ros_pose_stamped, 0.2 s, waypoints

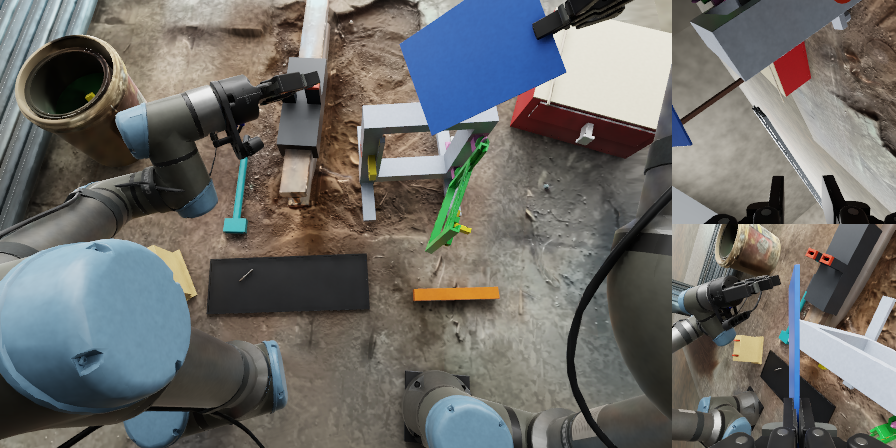R 550 -286 452, -15 77 -62, 41 -53 -75, 4. L 582 47 291, 53 -80 -26, 35 49 -80, 28. Camera 159 -57 831, 27 6 -96, 8 -100 -4
right_pose: {position: {x: 0.5503, y: -0.2865, z: 0.4516}, orientation: {x: -0.873, y: -0.221, z: -0.023, w: 0.434}}
right_gripper: {position: 0.0044}
left_pose: {position: {x: 0.5817, y: 0.0467, z: 0.2909}, orientation: {x: 0.005, y: 0.793, z: -0.505, w: 0.340}}
left_gripper: {position: 0.0277}

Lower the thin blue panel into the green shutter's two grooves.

right_pose: {position: {x: 0.5125, y: -0.2289, z: 0.4297}, orientation: {x: -0.854, y: -0.137, z: 0.115, w: 0.488}}
right_gripper: {position: 0.0001}
left_pose: {position: {x: 0.5637, y: 0.0496, z: 0.2989}, orientation: {x: 0.115, y: 0.756, z: -0.435, w: 0.476}}
left_gripper: {position: 0.0283}
